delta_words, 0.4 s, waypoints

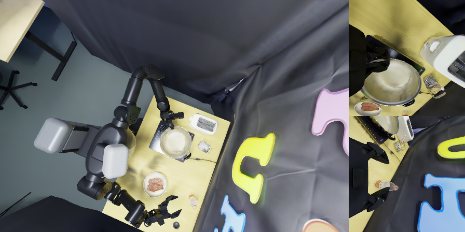R 44 1174 -469, 88 42 20, 24 -3 -97, 84. L -11 1322 101, 21 93 -32, 13 -35 -93, 8. Camera 1446, 0 99 15, 100 0 0

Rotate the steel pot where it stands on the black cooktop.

R right 33 up 19 away 39 tipaway 1 ccw 6 tipright 4 close 7 L right 23 away 3 cw 8 close 8
